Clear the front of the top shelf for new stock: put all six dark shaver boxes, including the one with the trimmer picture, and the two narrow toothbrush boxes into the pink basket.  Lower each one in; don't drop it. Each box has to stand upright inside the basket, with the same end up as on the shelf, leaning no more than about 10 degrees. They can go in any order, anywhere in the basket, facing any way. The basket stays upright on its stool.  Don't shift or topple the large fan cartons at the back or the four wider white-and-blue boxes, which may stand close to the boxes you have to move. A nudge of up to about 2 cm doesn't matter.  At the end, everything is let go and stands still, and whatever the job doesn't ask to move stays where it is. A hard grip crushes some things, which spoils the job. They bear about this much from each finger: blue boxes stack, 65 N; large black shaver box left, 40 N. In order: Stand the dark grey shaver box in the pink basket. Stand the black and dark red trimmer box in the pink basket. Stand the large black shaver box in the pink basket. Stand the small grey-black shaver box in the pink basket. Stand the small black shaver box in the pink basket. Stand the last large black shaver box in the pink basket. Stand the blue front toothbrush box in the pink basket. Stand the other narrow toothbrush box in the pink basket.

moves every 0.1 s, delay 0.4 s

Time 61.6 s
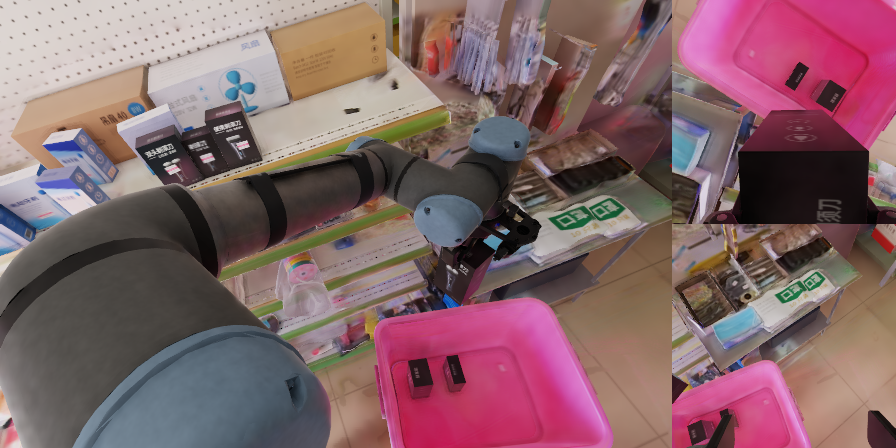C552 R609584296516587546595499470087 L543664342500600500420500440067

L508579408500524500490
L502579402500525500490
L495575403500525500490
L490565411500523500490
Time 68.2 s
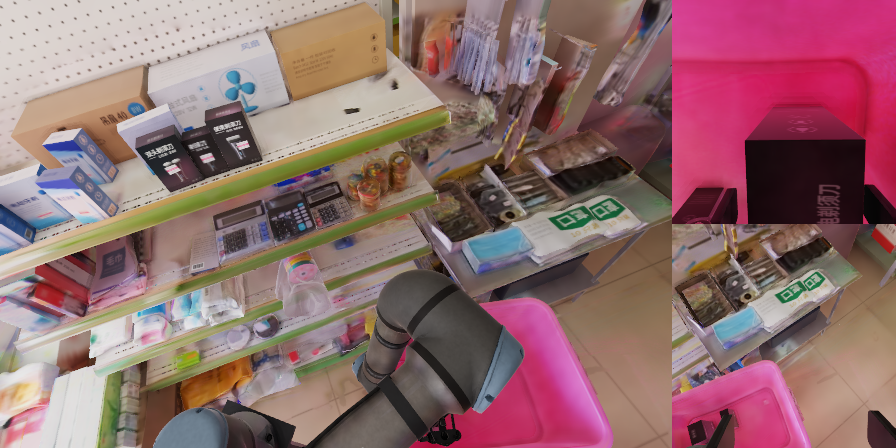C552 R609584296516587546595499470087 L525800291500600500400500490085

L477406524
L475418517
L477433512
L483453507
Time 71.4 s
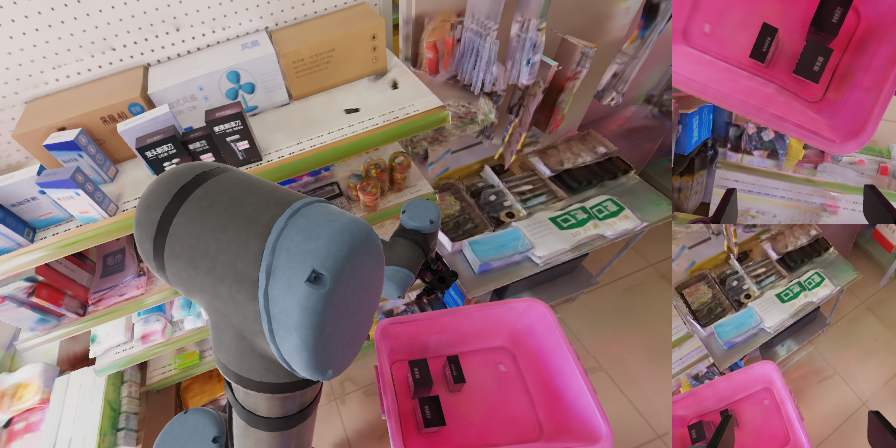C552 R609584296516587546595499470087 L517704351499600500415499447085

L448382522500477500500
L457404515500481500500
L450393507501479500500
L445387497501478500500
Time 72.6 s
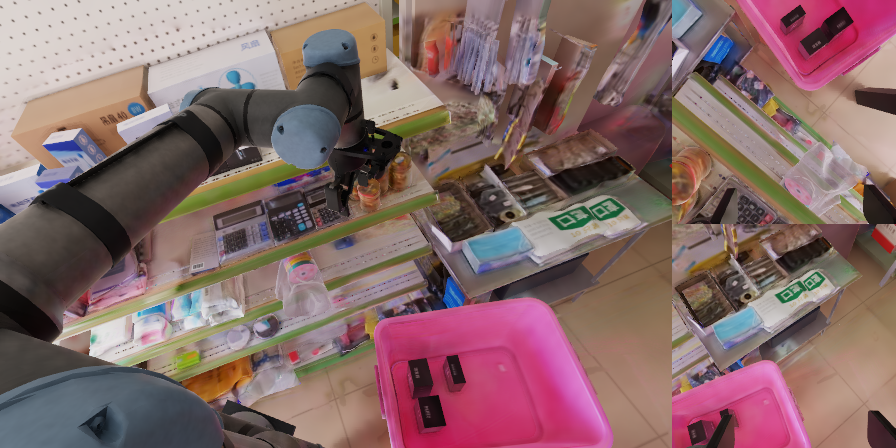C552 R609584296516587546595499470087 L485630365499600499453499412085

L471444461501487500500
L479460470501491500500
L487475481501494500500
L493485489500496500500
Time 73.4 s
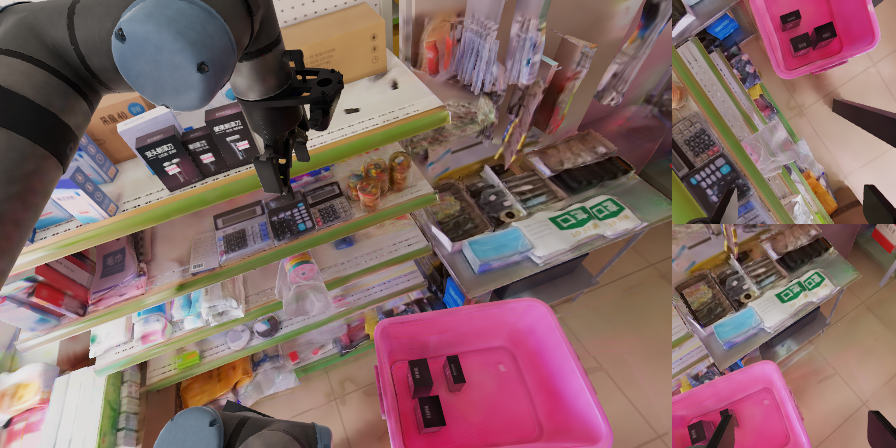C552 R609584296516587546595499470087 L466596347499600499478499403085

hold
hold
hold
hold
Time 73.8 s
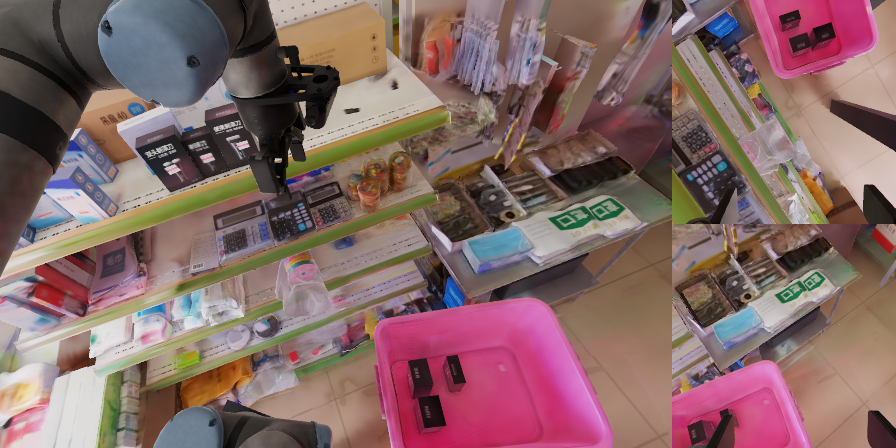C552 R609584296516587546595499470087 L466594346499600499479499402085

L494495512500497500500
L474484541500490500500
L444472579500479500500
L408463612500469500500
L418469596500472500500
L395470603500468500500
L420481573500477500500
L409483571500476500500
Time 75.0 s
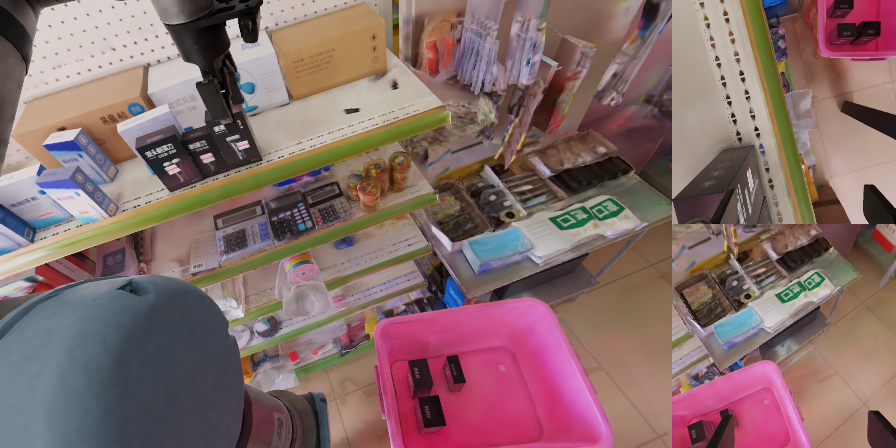C552 R609584296516587546595499470087 L438583378500600500512500401085

L489500507
L495501504
L497501502
L499502501
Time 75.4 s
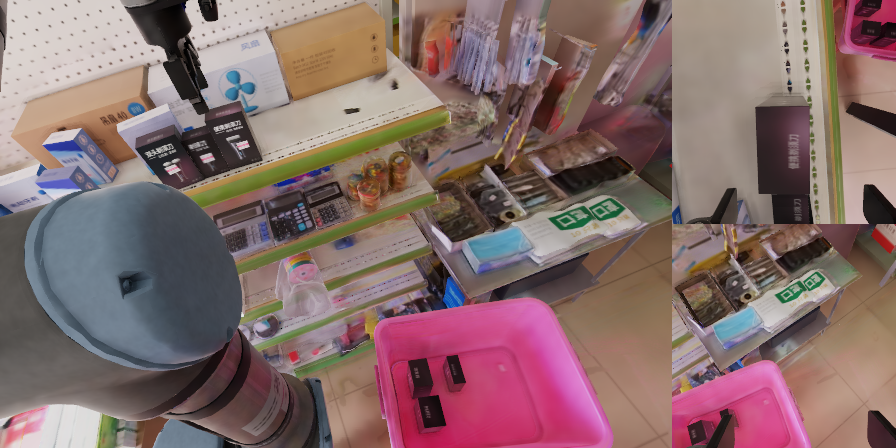C552 R609584296516587546595499470087 L423580390500600500525500403085

hold
hold
hold
hold
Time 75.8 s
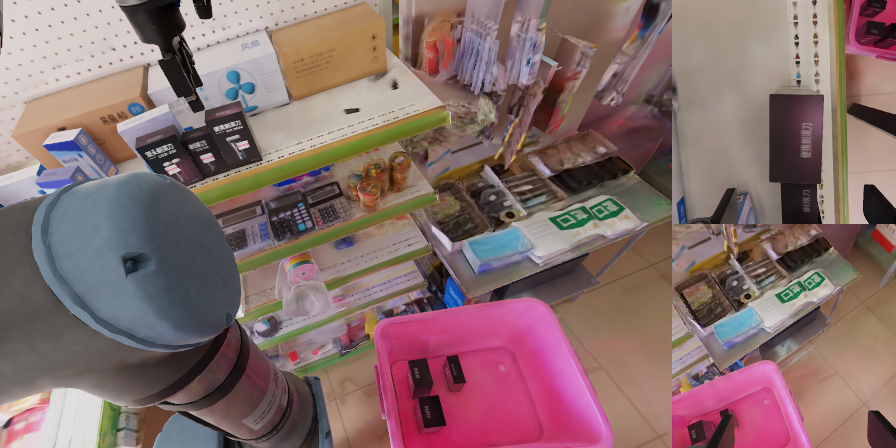C552 R609584296516587546595499470087 L421580391500600500527500404085

L508515503499502500500
L521543507500503500500
L529557508500504500500
L525550506
L519535503
L511519501
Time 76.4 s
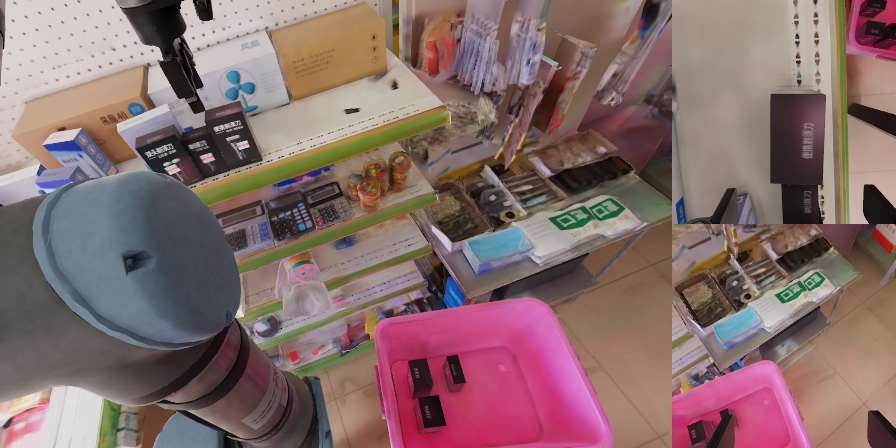C552 R609584296516587546595499470087 L421581391500600500527500404085

L506508500
L503503500
hold
hold
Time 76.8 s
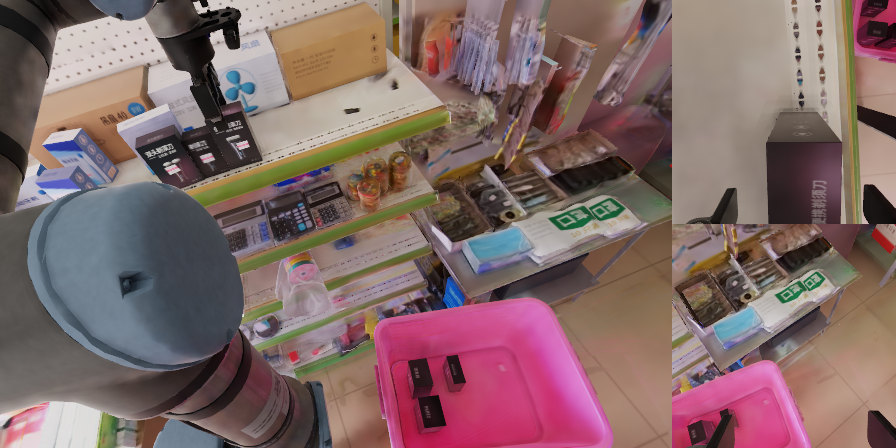C552 R609584296516587546595499470087 L427593393500600499525499403085

hold
hold
hold
hold
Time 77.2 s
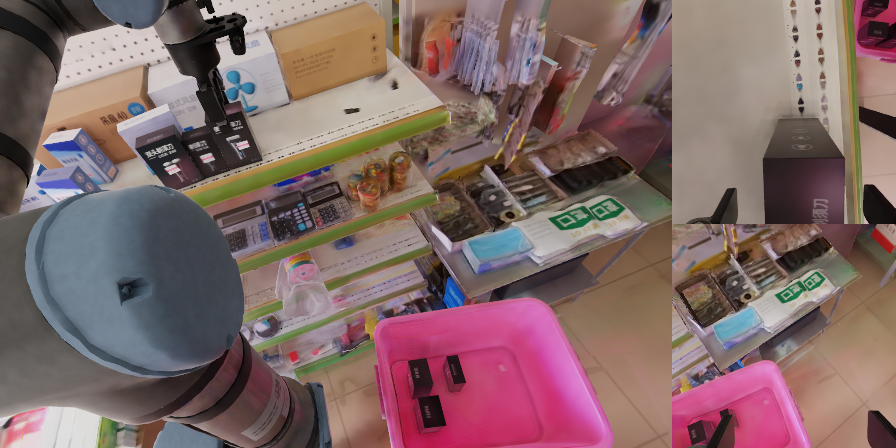C552 R609584296516587546595499470087 L428595393500600499524499403085

hold
L499499500500500500460
L499499500500500500460
L499499500500500500460
hold
L500500500500500500460
L500501500500500500460
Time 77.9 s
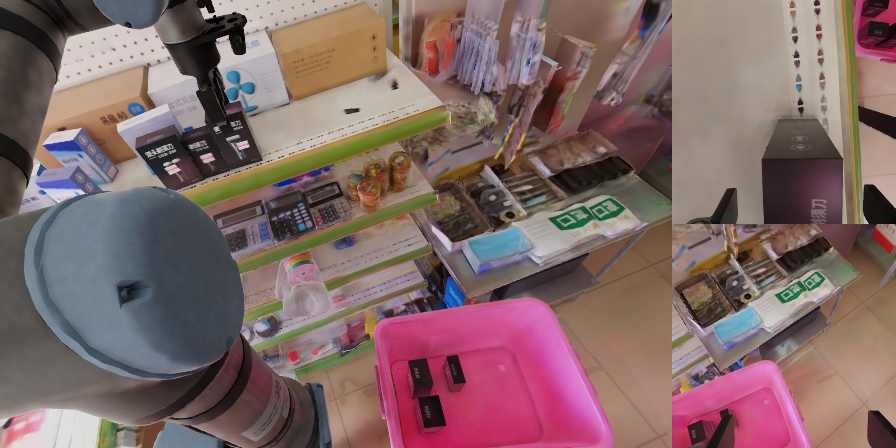C552 R609584296516587546595499470087 L428595393500600500524500403085

L500501500500500500460
L500501500500500500460
L500501500500500500460
hold
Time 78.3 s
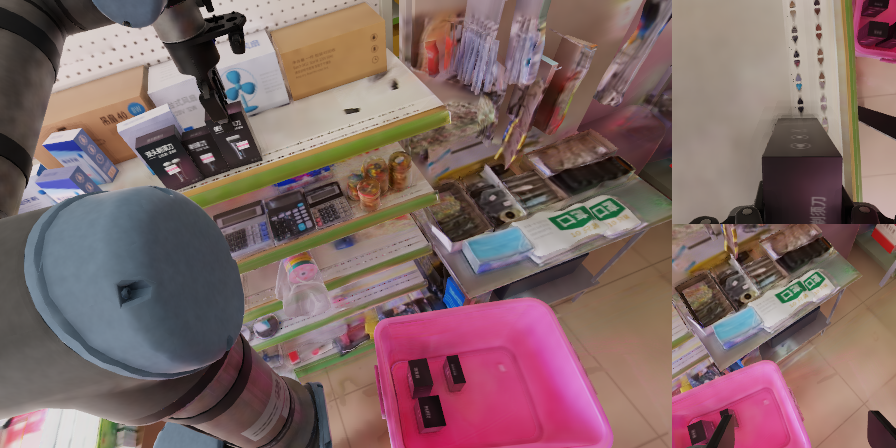C552 R609584296516587546595499470087 L428595393500600500524500403045

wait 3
L500495500
L500489500
L500483500
L500478501
L500482501
L500487501
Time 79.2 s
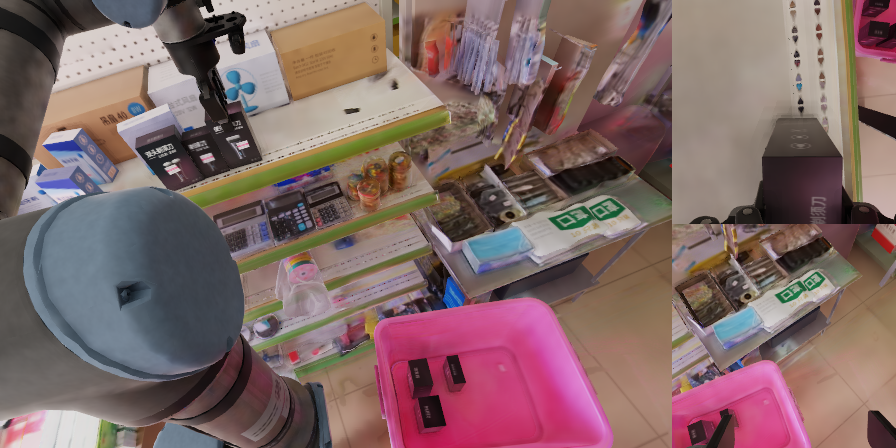C552 R609584296516587546595499470087 L428594393500600500524500403044

L500492500
L500496500
hold
hold
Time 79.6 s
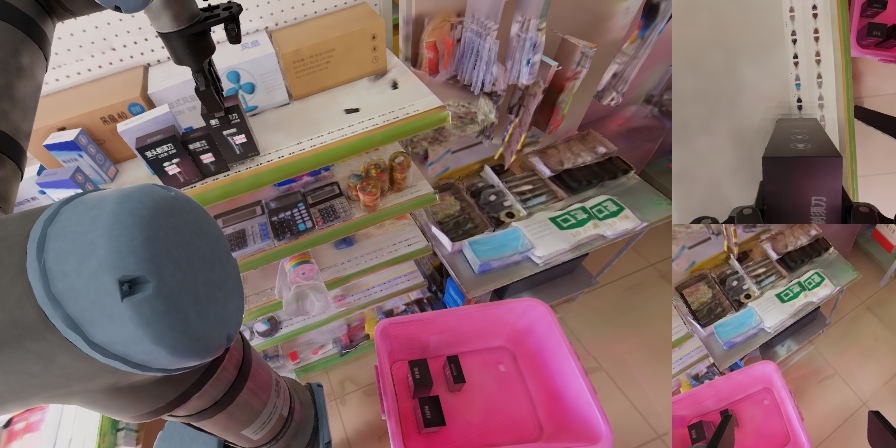C552 R609584296516587546595499470087 L428590393500600500524500403044

hold
hold
hold
hold
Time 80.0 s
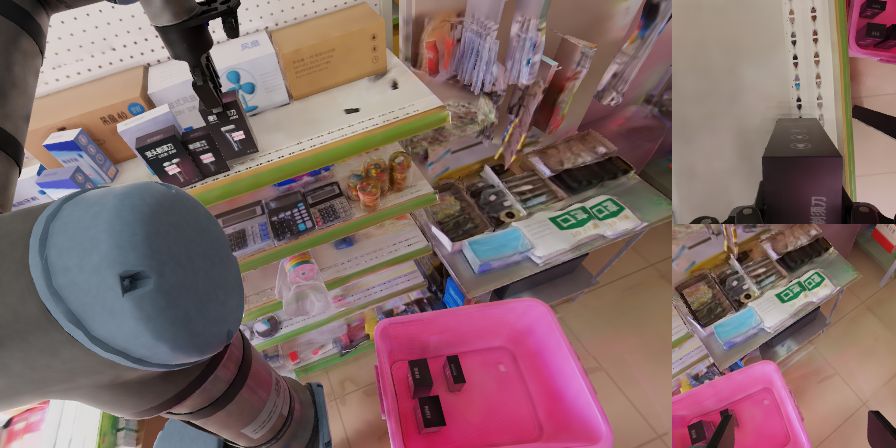C552 R609584296516587546595499470087 L428588393500600500524500403044

L514498493500503500490
L547490474500511500490
L586480447500522500490
L616472419500531500490
L598476428500527500490
L595476419500528500490
L574481429500523500490
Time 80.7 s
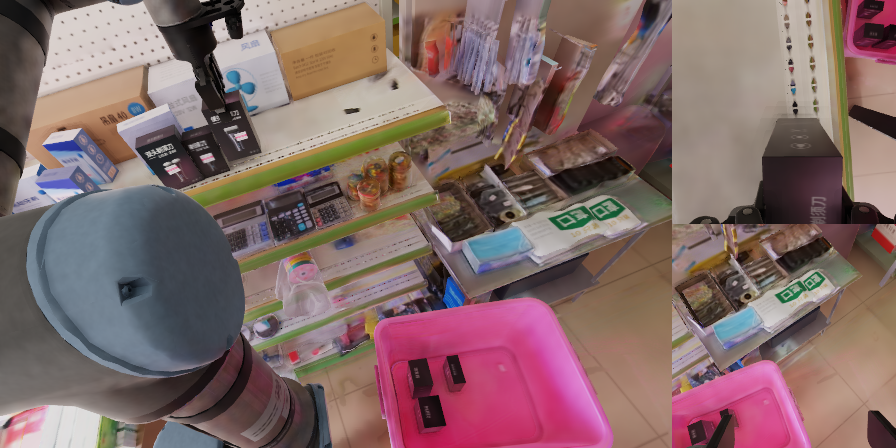C552 R609584296516587546595499470087 L432588391500600500521500402044

L552486447500517500490
L533491465500511500490
L517495480500506500490
L509497489500503500490
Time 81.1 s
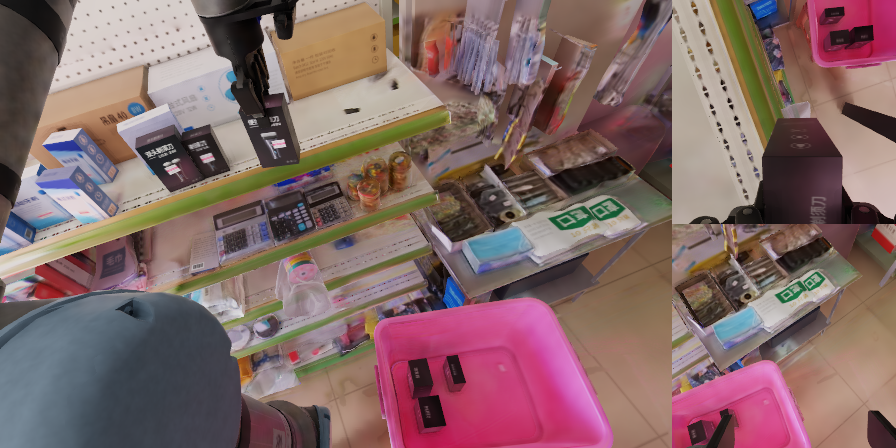C552 R609584296516587546595499470087 L456582374500600500498500400044

L504498494
L502499497
L501499498
hold
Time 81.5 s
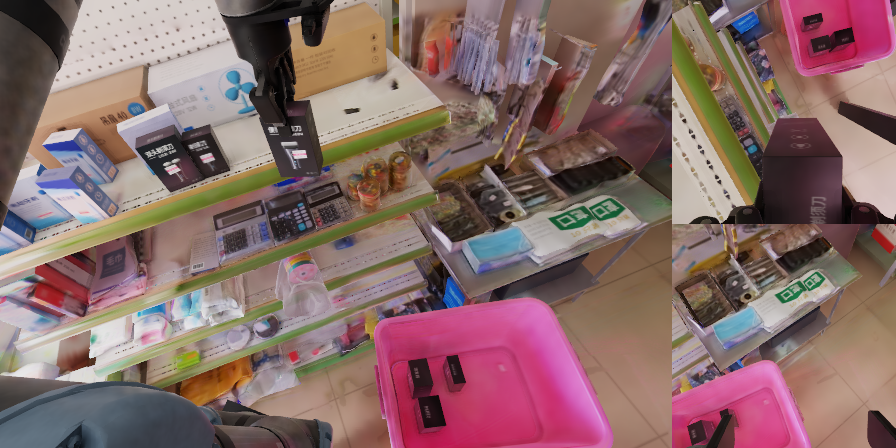C552 R609584296516587546595499470087 L466580364500600500487500401044

hold
hold
hold
L502503503500501500490
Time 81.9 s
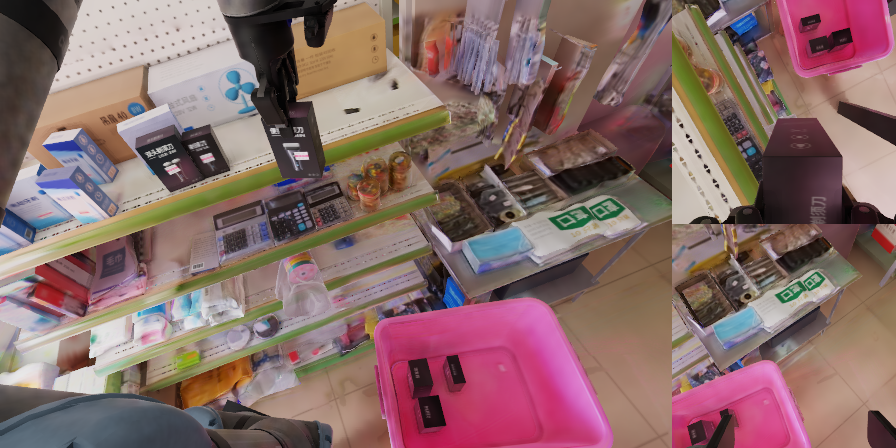C552 R609584296516587546595499470087 L467580363500600500486500401044

L511512507500503500490
L524526514500508500490
L542545521500513500490
L562565526500518500490
L582585526500523500490
L569571519500519500490
L583585512500523500490
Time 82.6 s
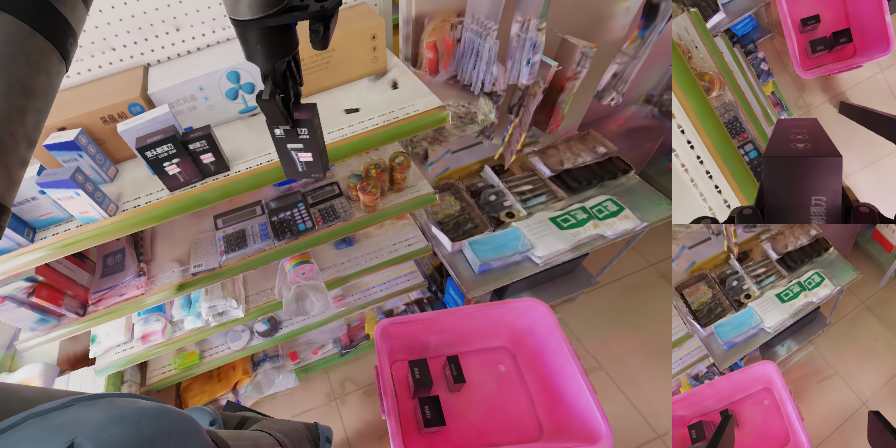C552 R609584296516587546595499470087 L469582364500600500483500401044

L596600502499526500490
L579583498499522500490
L594601486499526500490
L570577486500519500490
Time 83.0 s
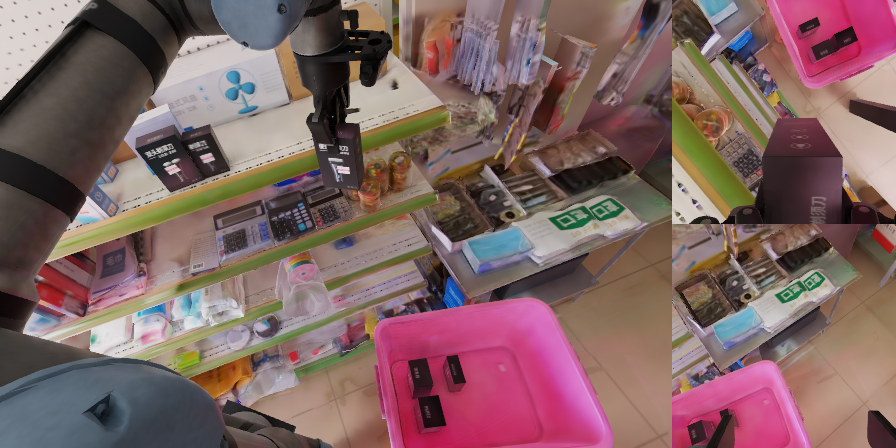C552 R609584296516587546595499470087 L485598370500600500467500405044

L585597471500524500490
L565575474500519500490
L580597456500524500490
L561575463500519500490
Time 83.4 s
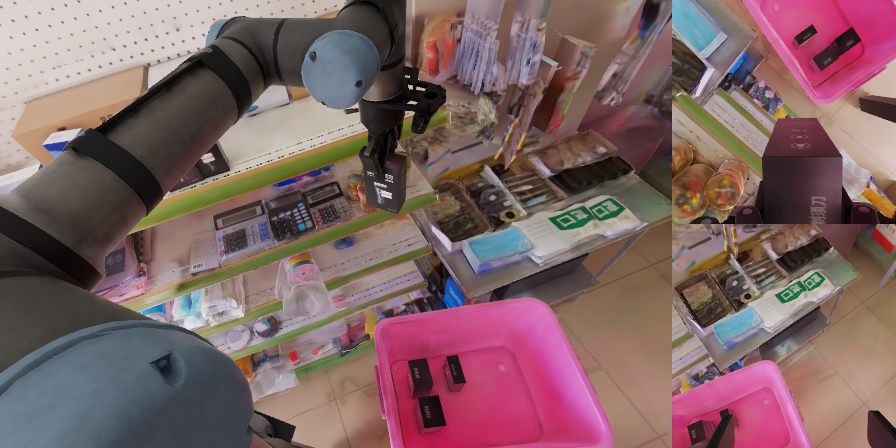C552 R609584296516587546595499470087 L506620370500600500449499414044

L573597443500524500490
L555575453500519500490
L564595431500524500490
L548573444500519500490
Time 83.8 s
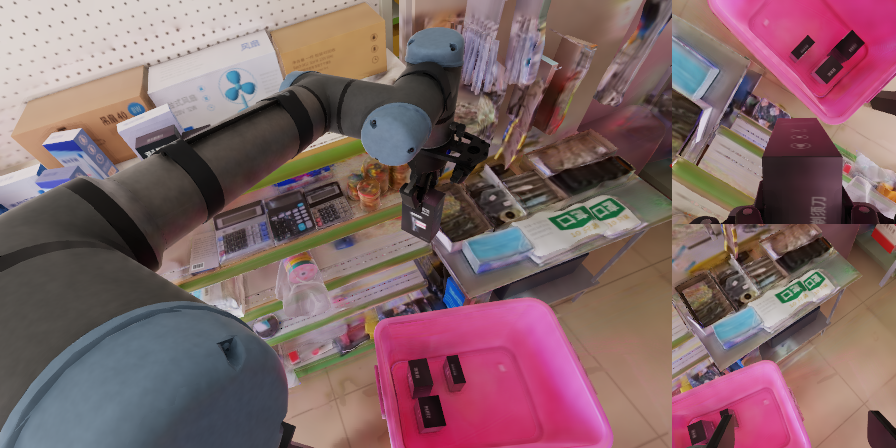C552 R609584296516587546595499470087 L524640363500600500435500424044

L553591422500524500490
L539570438500518500490
L541586417500523500490
L538596400500526500490
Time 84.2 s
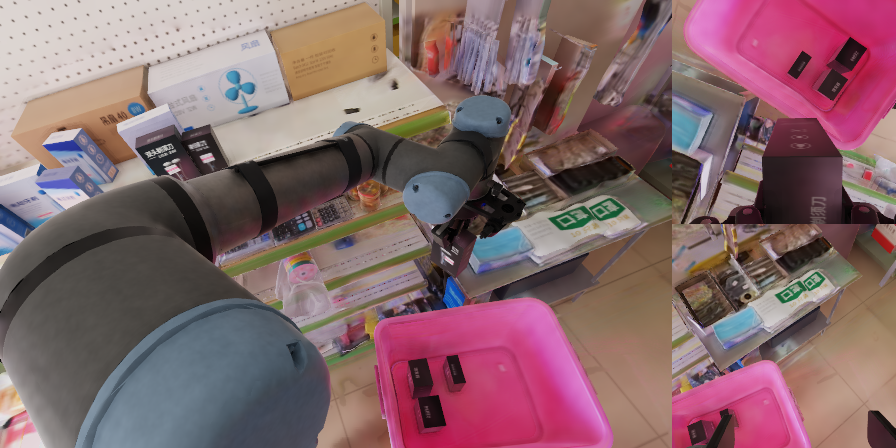C552 R609584296516587546595499470087 L539660350500600500422500437044

L529579416500521500490
L523584405500523500490
L515582401500524501490
L509563422500519501490
